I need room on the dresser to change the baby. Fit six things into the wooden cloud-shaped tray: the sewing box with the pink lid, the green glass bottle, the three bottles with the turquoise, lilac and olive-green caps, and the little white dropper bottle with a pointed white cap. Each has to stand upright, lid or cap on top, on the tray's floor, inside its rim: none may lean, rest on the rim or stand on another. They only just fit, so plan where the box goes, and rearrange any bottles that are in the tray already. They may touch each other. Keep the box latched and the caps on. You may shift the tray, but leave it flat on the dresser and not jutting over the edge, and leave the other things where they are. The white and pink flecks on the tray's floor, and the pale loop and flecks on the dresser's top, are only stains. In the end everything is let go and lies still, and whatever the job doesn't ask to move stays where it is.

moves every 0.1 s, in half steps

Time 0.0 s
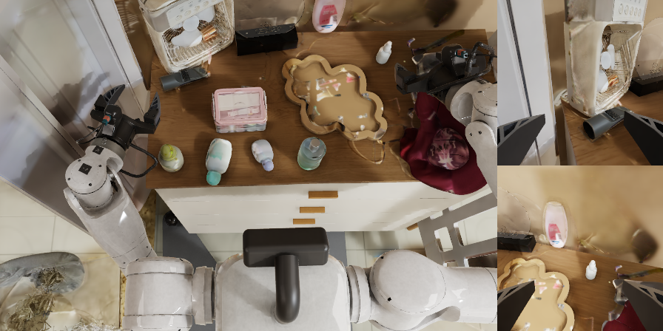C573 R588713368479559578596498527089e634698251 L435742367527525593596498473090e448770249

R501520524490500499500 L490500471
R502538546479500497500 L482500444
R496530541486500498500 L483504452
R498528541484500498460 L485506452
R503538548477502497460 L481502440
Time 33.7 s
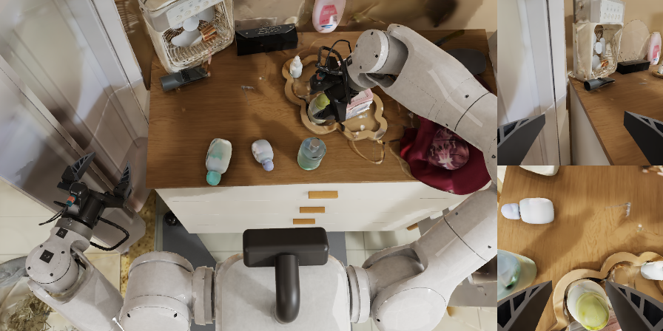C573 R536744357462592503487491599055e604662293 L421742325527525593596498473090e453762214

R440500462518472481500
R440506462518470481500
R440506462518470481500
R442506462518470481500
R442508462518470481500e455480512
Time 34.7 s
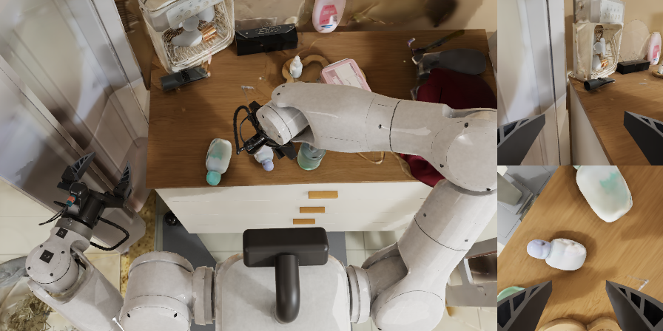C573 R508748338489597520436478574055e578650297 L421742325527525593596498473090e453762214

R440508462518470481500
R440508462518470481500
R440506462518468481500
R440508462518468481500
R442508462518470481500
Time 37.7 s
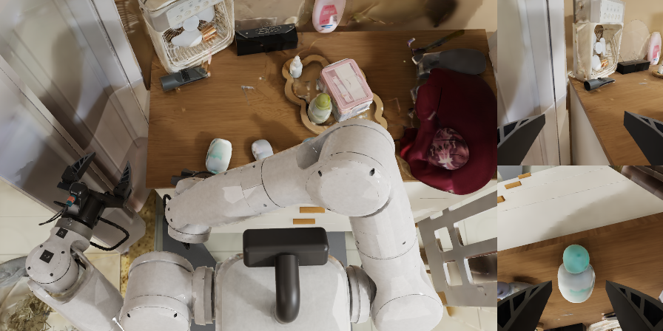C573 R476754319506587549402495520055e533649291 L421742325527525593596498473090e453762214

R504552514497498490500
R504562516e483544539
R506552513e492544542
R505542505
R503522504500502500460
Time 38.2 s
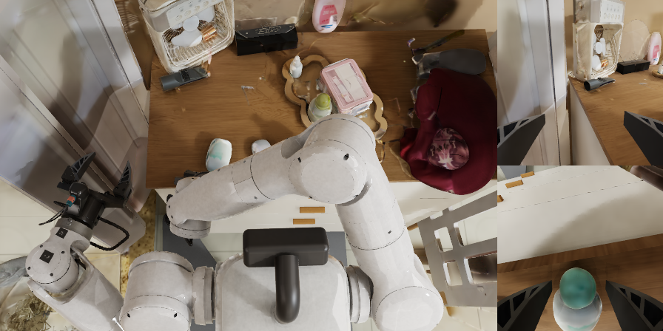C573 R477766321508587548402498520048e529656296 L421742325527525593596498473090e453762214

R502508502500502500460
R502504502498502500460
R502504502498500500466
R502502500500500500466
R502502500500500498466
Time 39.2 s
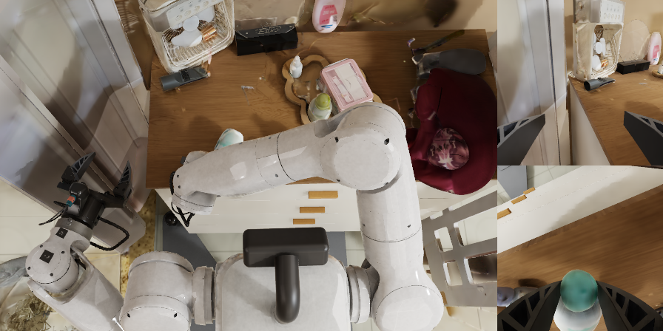C573 R482756326508592539408492538034e542654301 L421742325527525593596498473090e453762214

R525472535488534518490
R527478535486534518490
R529478536486536518490
R527478537488536518490
R527478535488534518490
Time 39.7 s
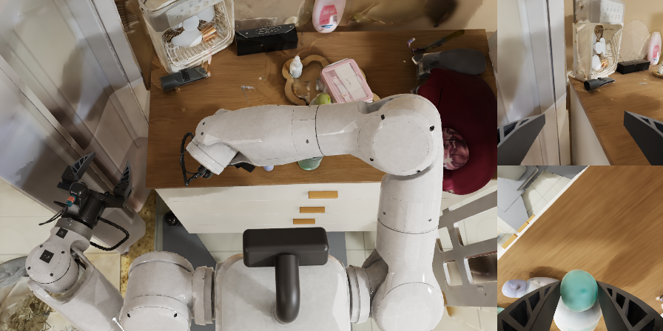C573 R489750334503597526426485565034e556656306 L421742325527525593596498473090e453762214

R529478534486534518490
R529478536486536518490
R529478536488536516490
R527478537488534516490
R527478537486534518490
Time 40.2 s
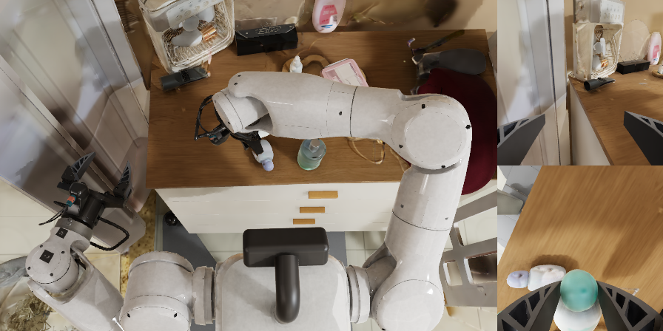C573 R495746341496599515449485584034e568659308 L421742325527525593596498473090e453762214

R529478536486534518490
R529478534486534518490e537500493
R529478534486534518490e533498491
R532474542490536516490
R530474540490536516490
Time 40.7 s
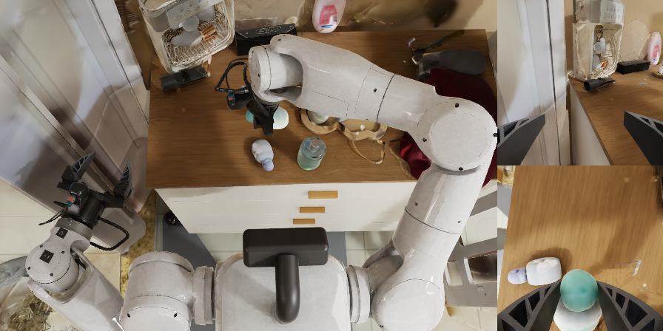C573 R503740350483598505482492598034e579661307 L421742325527525593596498473090e453762214

R530478538492534517490
R530478538497536519490
R530478538499536520490e544502484
R527478537501534520490e541496478
R534478538506536517490
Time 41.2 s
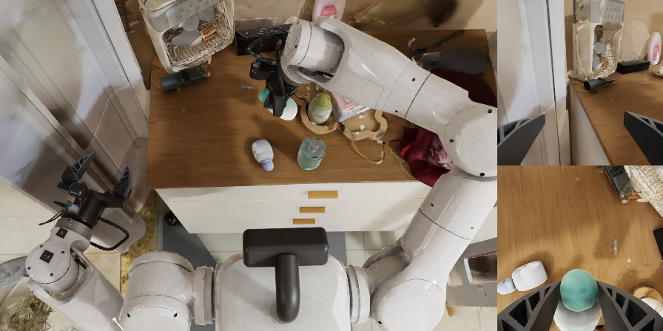C573 R510736360469594511516494599034e590664304 L421742325527525593596498473090e453762214

R533480536508536517490
R529482532510532517490e547506475
R527484531514532516490e541498472
R531482532516532514490
R531482532514532516490
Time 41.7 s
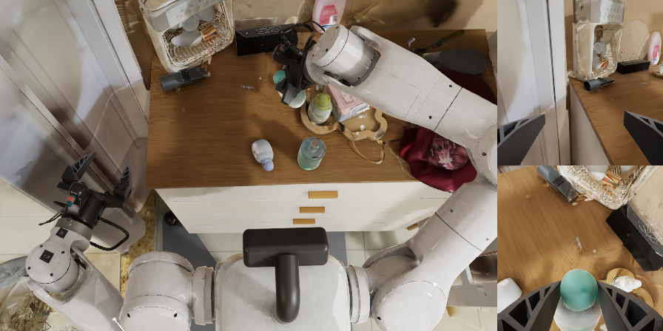C573 R517733368463588530543488589034e601666299 L421742325527525593596498473090e453762214

R529480532514532516490
R527484531514532516490e524490472
R527484531516532516490e518484471
R535484531516532512490
R530484530514532514490
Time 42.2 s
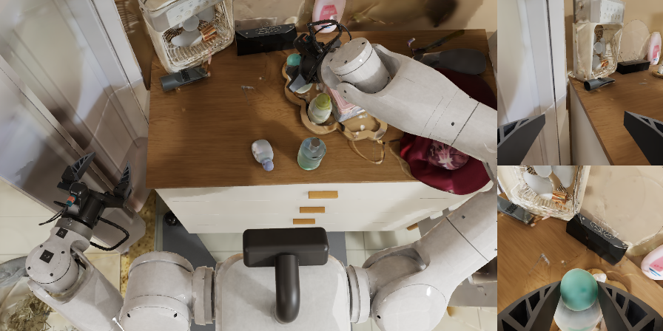C573 R525729378464575555572485568034e608667293 L421742325527525593596498473090e453762214

R529482532516532516490
R529482530516532514490
R529486530514532514490
R529488530514532516490
R530488530514532516490
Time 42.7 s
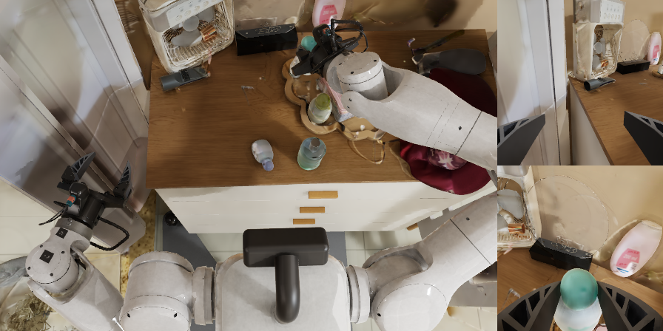C573 R533724387474561575591489540034e611670292 L421742325527525593596498473090e453762214

R528488528514532514490
R527488531514532514490
R522496529514530514490
R519504524512524512490
R512508516507518509490
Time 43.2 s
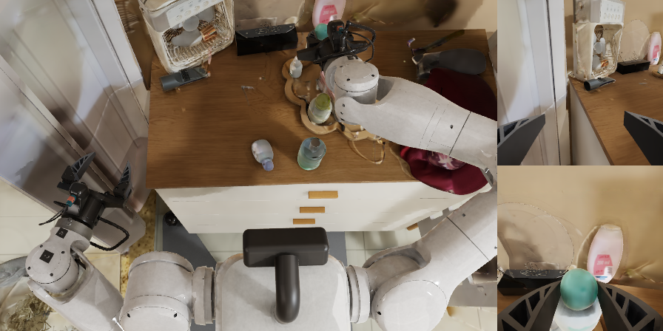C573 R540724394489550586599498514034e610673295 L421742325527525593596498473090e453762214

R507512509505510503490
R503514506502504502490
R503512506502504502490e503516508
R503512504e501516508
R503508504502502502490
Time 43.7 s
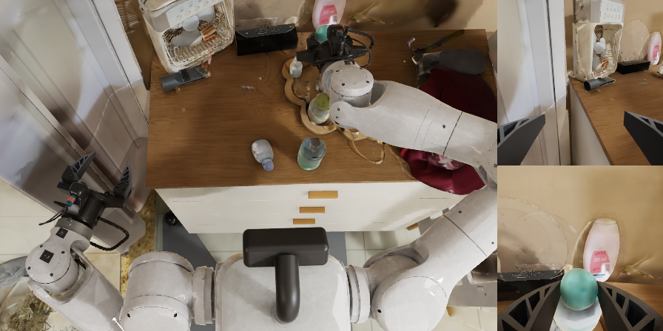C573 R541728395492548587600499509034e610675297 L421742325527525593596498473090e453762214

R503506506502504502490
R503510506
R501506504
hold
R500496502
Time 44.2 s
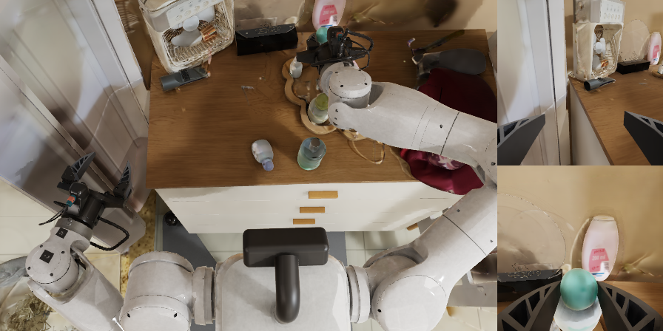C573 R542730396494548588600499508034e609676298 L421742325527525593596498473090e453762214

R500496502
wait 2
R502516498
R503536495498500498490
R503556492
R499552496
R497538496
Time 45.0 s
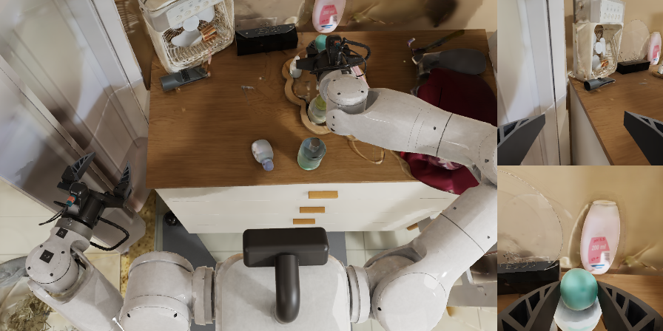C573 R542737395494548588600499507034e609679299 L421742325527525593596498473090e453762214

R497530496
R498526500
R500530498
R500524498
R500518498
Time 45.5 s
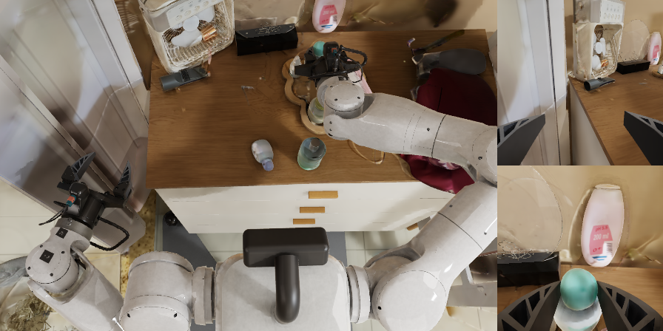C573 R542744395494548587600499507034e608681301 L421742325527525593596498473090e453762214

R500516500
R500516500
R500516500
R500514498
R500510498
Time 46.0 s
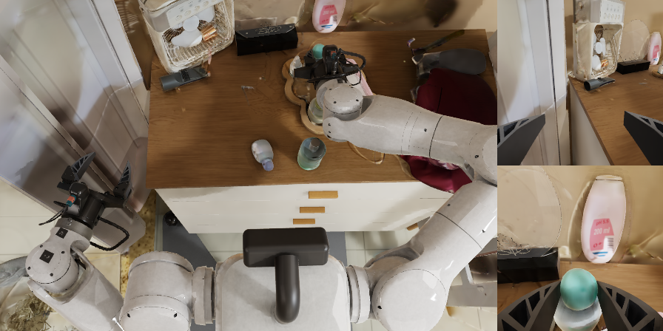C573 R542747395494548587600499507034e608682302 L421742325527525593596498473090e453762214

R500506498
R498502500
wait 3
R500502498500500500514
R500502498500500500514
R500502498500500498512
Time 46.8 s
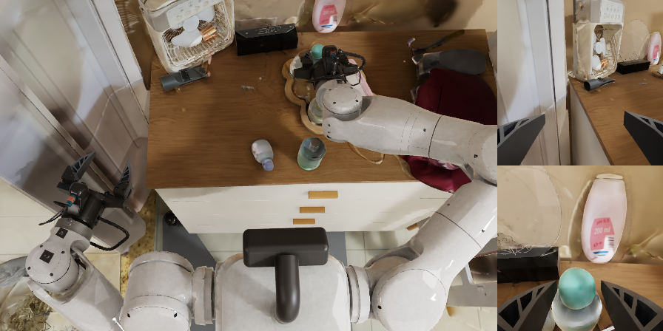C573 R542748395494548587600499507046e608682302 L421742325527525593596498473090e453762214

hold
hold
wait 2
R500476486496494499500
R500450472494488497500
R498450454491480495495
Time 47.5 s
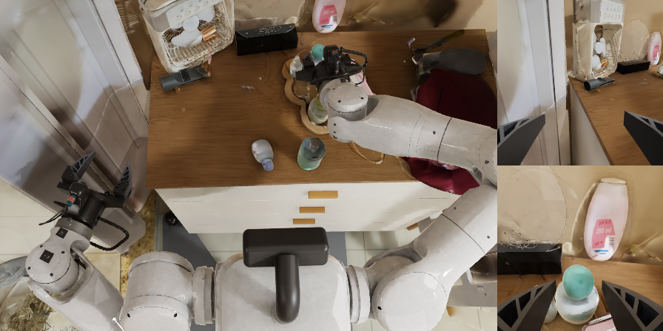C573 R542743390490552585599496514047e611680298 L421742325527525593596498473090e453762214

R495472436487474494495
R500488454491482495500
R500488456491482495500
R497488438485474492500
R500486456492482497500
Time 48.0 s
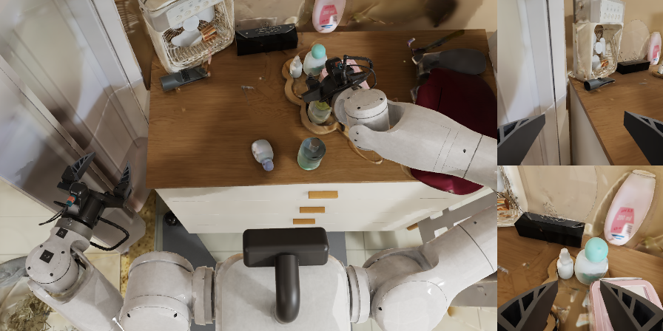C573 R541740376477563575593492535043e619678287 L421742325527525593596498473090e453762214

R500486458492484497500e526514466
R497490438485476492500
R496482458492482497500
R496482458492482497500
R495486438487474494500
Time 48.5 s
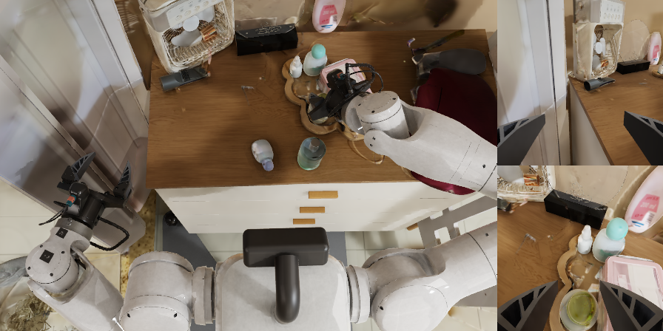C573 R540739362468573561584492553043e624680279 L421742325527525593596498473090e453762214

R496484458493482495500
R498484458491482495500
R495484438487474494500
R498482458494482497500
R498486458491482495500
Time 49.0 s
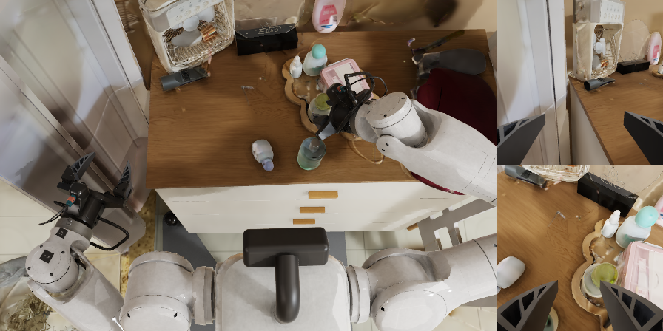C573 R540737349462580547572494569043e627681273 L421742325527525593596498473090e453762214

R496488444487476494500
R496484458491482495500
R497486466494486497500e500484486
R497488466494486497500e498480486
R500492468493488495500
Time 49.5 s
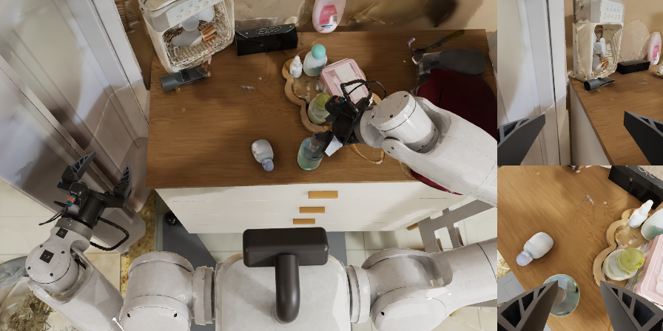C573 R539735338460585533561498580043e627679270 L421742325527525593596498473090e453762214

R498494474495488497500
R499494480497490496500
R500496488
R501498490498496498500
R500498486496494499500e492474489
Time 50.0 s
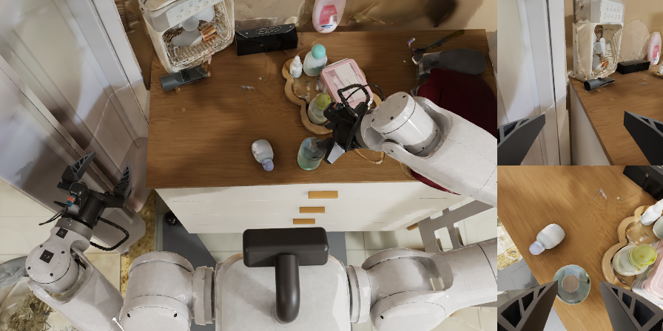C573 R539734333459587527555499584043e627676269 L421742325527525593596498473090e453762214

R500496486496494499500e492470489
R501496490498496498500
R501496490498496498500
R499496494
R500496498e495484493
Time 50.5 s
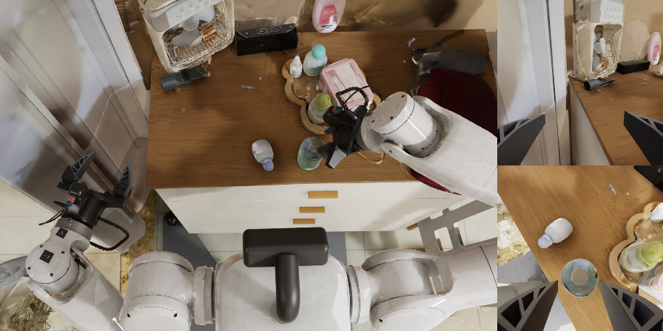C573 R539734331460588524552501586043e626672267 L421742325527525593596498473090e453762214

R498496500e495486493
hold
hold
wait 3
R495522505
R491546507
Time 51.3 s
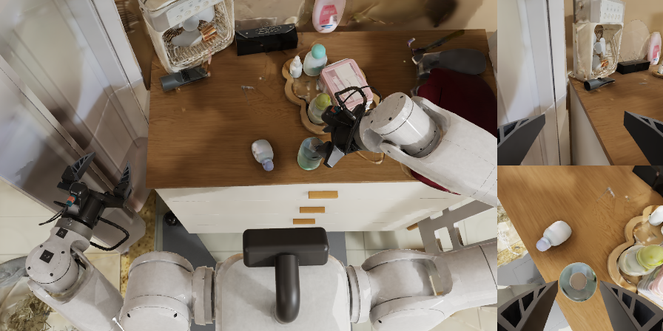C573 R538736332459588525552500586043e625670268 L421742325527525593596498473090e453762214

R490562503
R490560503e480474519
R494546501e478468513
R500534500
R500516500500500498460
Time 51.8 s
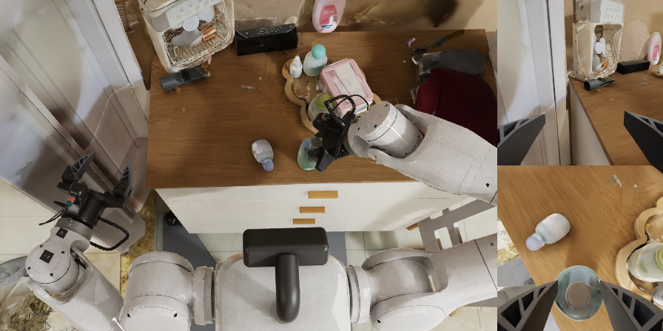C573 R536747333459588524552500586036e621667272 L421742325527525593596498473090e453762214

R502508498500500500460
R500502500500500500471
R500502500500500500479
R502502498500500500479
R502502498500500500479
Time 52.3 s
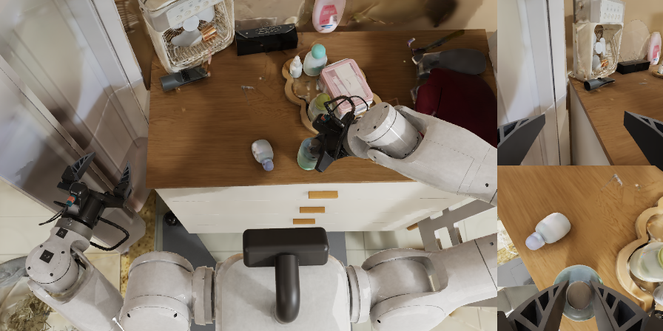C573 R536747333459588525552500586022e621666272 L421742325527525593596498473090e453762214

R502464500
R500426502
R496390527504498501490e476450475
R496382543504494501490e465440483
R500396571504492499490
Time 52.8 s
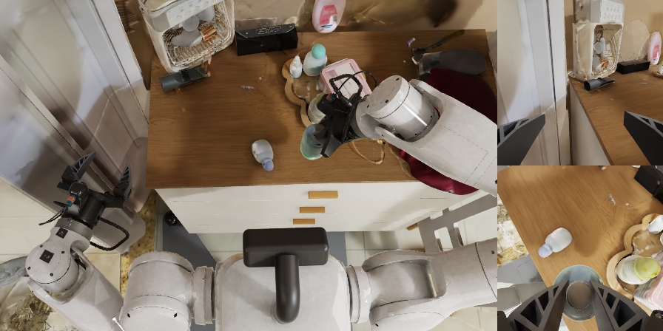C573 R536730335459589521549502587022e618659268 L421742325527525593596498473090e453762214

R499410591504490499490
R498442589504490499490
R495464581504490501490e445464538
R496476573500490502490e443470540
R504484554
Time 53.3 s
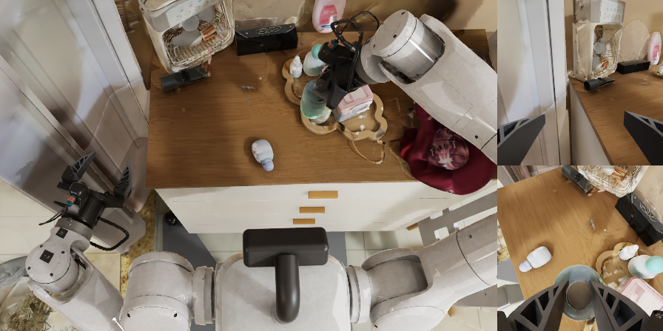C573 R535716356457588518540501592022e604650279 L421742325527525593596498473090e453762214

R502490554502496500490
R497490565502490500490
R497490577502490500490
R496490555500494500490
R497506549500494500490
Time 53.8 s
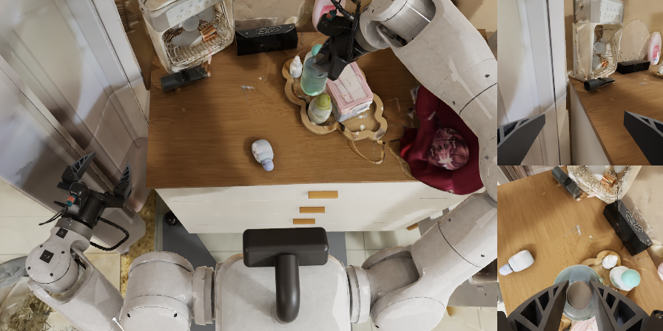C573 R535716370456588515533501594022e595651290 L421742325527525593596498473090e453762214

R495518549502492502490
R498524547502494500490
R497516537500496500490
R496508529500496502490
R497510519
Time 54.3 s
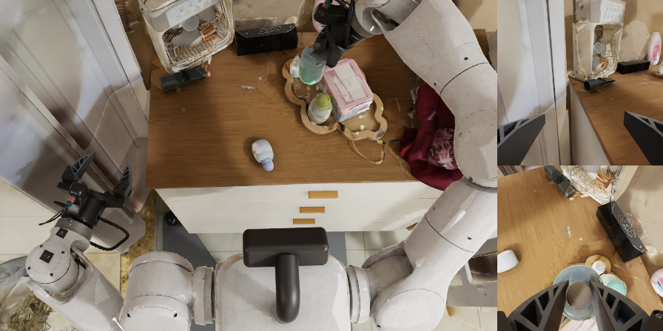C573 R535721379455588513529501596022e590655298 L421742325527525593596498473090e453762214

R497512508
R497512505
R496510503
R497510505
R497510505
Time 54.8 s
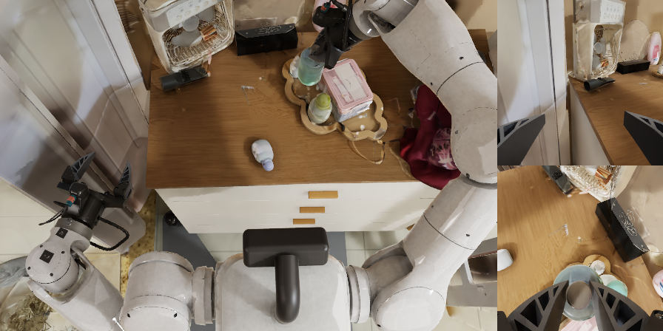C573 R535725380455589513529500596022e590657299 L421742325527525593596498473090e453762214

R497508505
R498504502
hold
R498496500
R496494501
R496494503
R498494502
R498494502
R498494500
R498496500
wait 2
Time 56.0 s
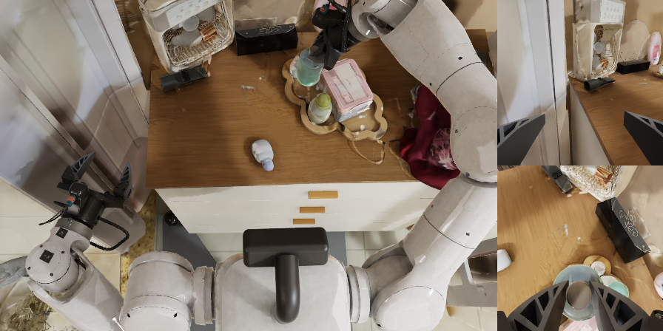C573 R535726381455588513529500596022e590658300 L421742325527525593596498473090e453762214

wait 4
R500520502
R499538504
R500556500
R499560496
R501562496
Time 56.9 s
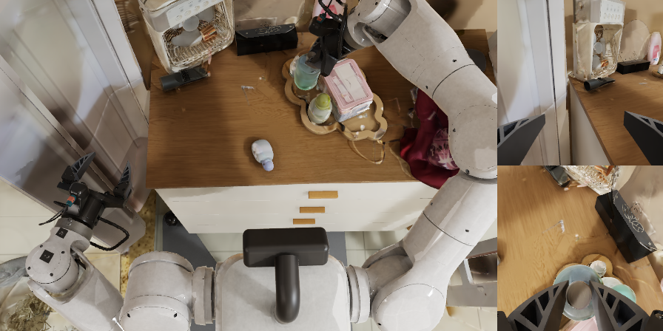C573 R534736382455588514529499596022e591661302 L421742325527525593596498473090e453762214

R501562496
R503554495
R501544496
R502530498
R502520498
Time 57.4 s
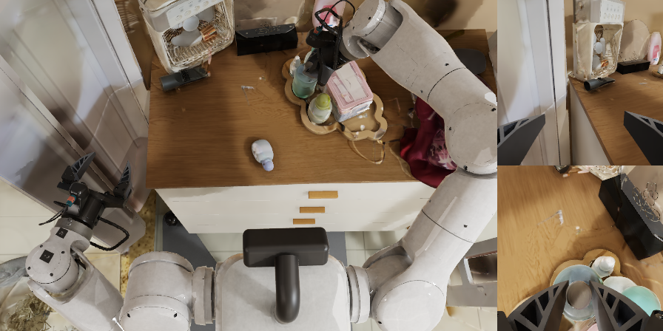C573 R534745382455588514529500596022e592664304 L421742325527525593596498473090e453762214

R502510498500500500514
R504508497500500498514
R504506497498500498512
R502506498
R504506497
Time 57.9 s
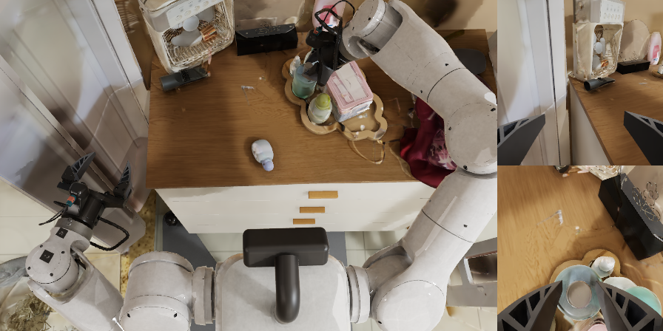C573 R534746382454588514529500596034e592664304 L421742325527525593596498473090e453762214

R504508497e506508501
R504506497
R497468494502494500500
R495432491504490497500
R490442483511478492500
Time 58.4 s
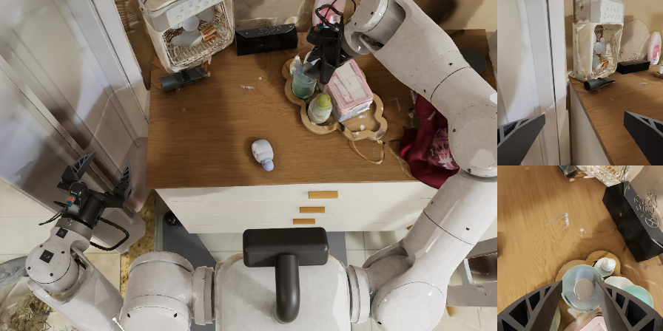C573 R534739380456589513523498597034e592662302 L421742325527525593596498473090e453762214

R486474474514470488500
R483498462512466488500
R485504464512466488500
R487508463512466488513
R485506464512466488513
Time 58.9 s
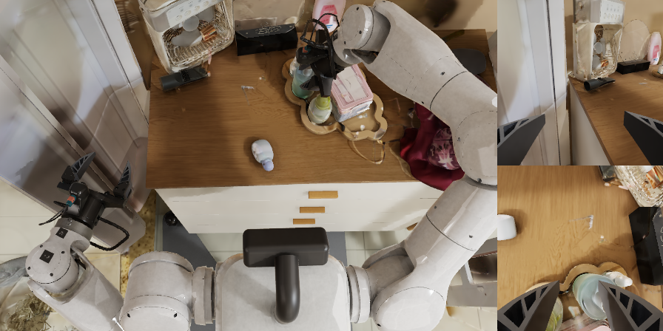C573 R530738371461591511492485599043e591657298 L421742325527525593596498473090e453762214

R485506466514466488508
R485506466514466488500
R485508464514466486500
R485508466514466486500e505494491
R485506466512464488500e505496493
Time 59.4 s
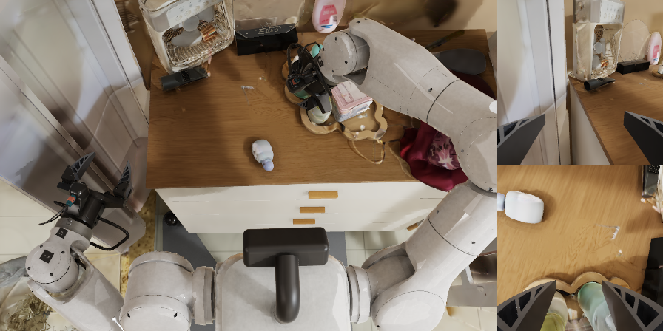C573 R527741363469594511460476588047e591653295 L421742325527525593596498473090e453762214

R481504466513464490500
R483504466514466488500
R481504464514466488500
R481504466515464490500
R481504466515464490500
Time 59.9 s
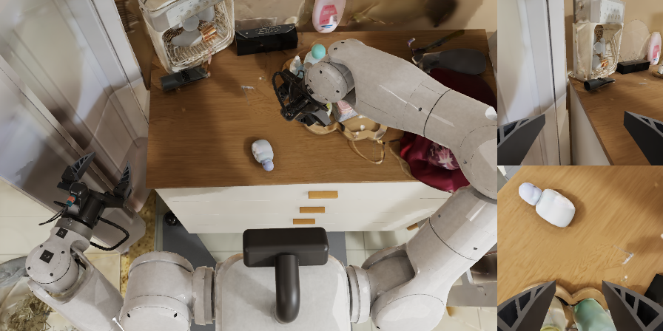C573 R523742355474596513435472571047e590651293 L421742325527525593596498473090e453762214

R483504466514466488500
R481504466514466488500
R481504466514464488500
R481504466514464488500
R481504466515464490500e499494494
